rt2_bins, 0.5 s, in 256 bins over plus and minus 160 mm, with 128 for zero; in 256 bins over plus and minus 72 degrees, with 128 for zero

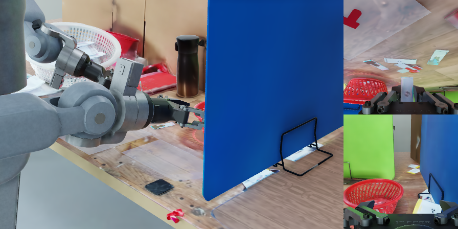R 417 -215 136, 95 14 -27, 14 -99 -1, 103. L 446 129 64, 72 -51 -48, 57 82 -3, 21. Camera -112 -908 483, 50 78 -38, 84 -54 -1

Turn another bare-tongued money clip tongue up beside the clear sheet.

0 128 128 128 128 128 128 0 119 139 102 130 125 122 212
